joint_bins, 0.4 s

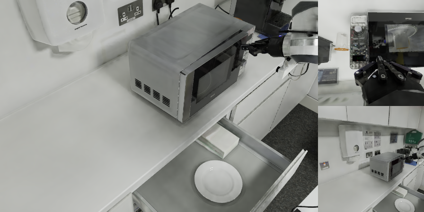R joints 9 3 -39 -123 96 143 -113, 632 -267 215, 89 15 -42, -15 99 4, 0. Camera 93 579 848, 55 -44 -71, -62 -78 0

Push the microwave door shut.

128 135 129 135 132 126 129 1
